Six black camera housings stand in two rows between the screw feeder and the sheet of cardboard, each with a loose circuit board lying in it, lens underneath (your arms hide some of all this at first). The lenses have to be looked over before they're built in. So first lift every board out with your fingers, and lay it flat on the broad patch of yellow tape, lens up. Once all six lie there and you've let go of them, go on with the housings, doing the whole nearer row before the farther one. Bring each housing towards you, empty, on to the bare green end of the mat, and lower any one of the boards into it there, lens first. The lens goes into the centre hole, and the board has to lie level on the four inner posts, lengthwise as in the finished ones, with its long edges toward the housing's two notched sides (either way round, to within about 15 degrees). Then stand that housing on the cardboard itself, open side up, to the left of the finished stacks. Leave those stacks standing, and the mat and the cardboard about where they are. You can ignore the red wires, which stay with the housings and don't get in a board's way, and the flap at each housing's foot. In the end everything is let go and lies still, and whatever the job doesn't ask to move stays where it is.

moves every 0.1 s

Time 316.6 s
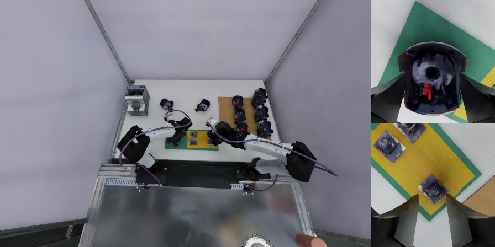C562 R533722341452575546571502570041 L473734349475587543588501548081

R498523502494500493495 L500500499500500500511
R497528503492500491495
R496522504494500493500
R494515506495500495500
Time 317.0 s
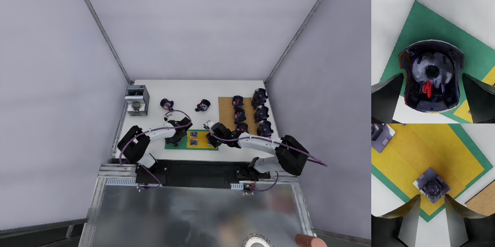C562 R535732340461583539571500570036 L473734349475587543588501548087

R492506507498500498500
R490501508
R491497508
R491495508
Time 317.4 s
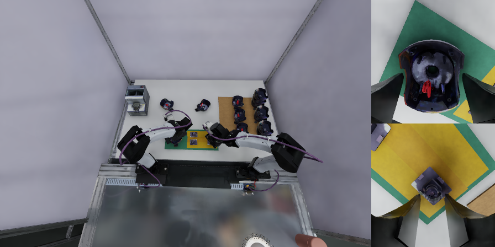C562 R535734340463585538571500570036 L473734349475587543588501548087

R491495508
R491495508
R491495508
R492495507
R494496505
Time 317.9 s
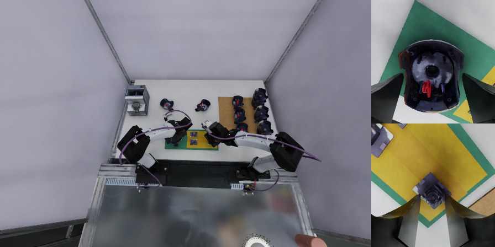C562 R533733341462584538571500570036 L473734349475587543588501548087

R498498502
hold
hold
hold
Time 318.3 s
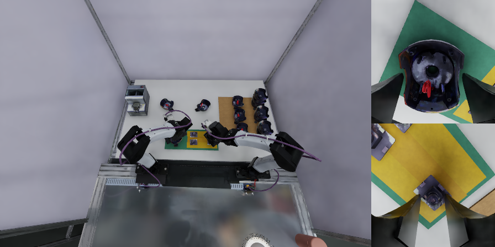C562 R532733342461584539571500570036 L473734349475587543588501548087

R501501500499500499470 L499494500502500497500
R501501500499500499470 L499487499504500495500
R501501499499500499479 L498477498508500491500
R501501498499500499492 L496469496510500489500
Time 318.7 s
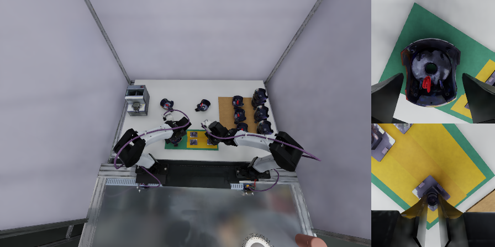C562 R532733342461584539571500570015 L473729349480585548587493548087

R501501498499500499492 L498461496507501490500
R501501499499500499492 L500456497504501493500
R504494497498500498490 L515458502503504486500
R506487495497500497490 L531457508505507476500
